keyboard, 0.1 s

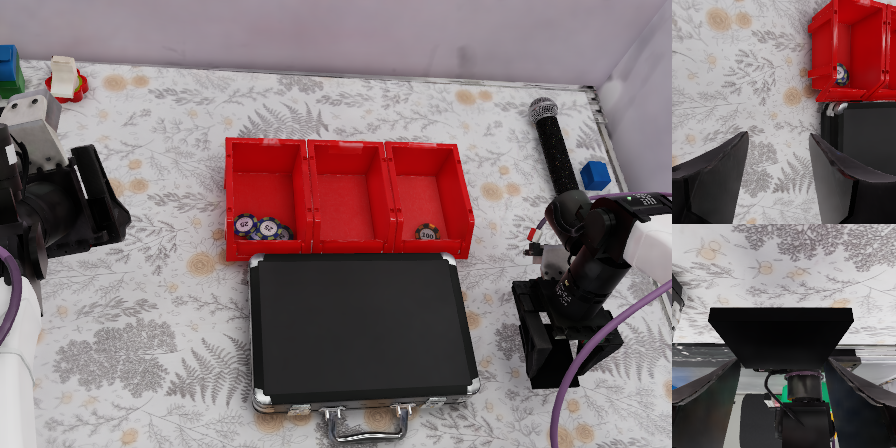R 442 783 264, 1 97 -24, 100 1 9, 67. L -144 663 361, 22 64 73, 91 -40 8, 50. Camera 868, 16 86 49, 98 -18 0

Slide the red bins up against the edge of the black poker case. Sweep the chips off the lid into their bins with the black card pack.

R> d1 f12 s3 k1 x41
